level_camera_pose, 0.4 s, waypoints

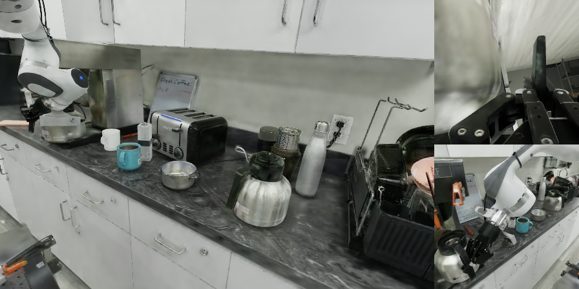R -734 267 852, -79 55 26, -42 -19 -89, 15. Camera 396, 3 34 94, 100 -9 0
R317567463421555526458481411015

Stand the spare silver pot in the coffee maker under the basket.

R315571466420554526458481411000
